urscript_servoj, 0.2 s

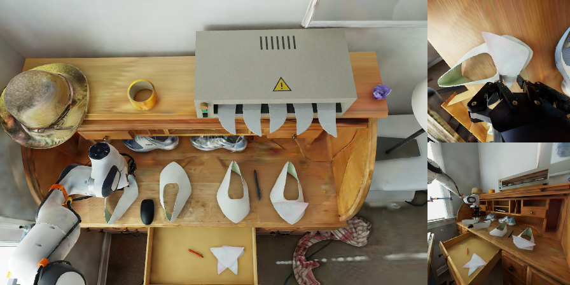R joints 69 48 -46 -104 45 129 107, 549 289 198, -6 -1 -100, 95 -30 -6, 45. Camera 335 -145 1435, 34 8 -94, 16 -99 -2
servoj([1.2070, 0.8327, -0.8073, -1.8226, 0.7783, 2.2571, 1.8746])
rq_move(125)

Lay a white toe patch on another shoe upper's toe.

servoj([1.2065, 0.8334, -0.8073, -1.8207, 0.7834, 2.2549, 1.8735])
rq_move(239)
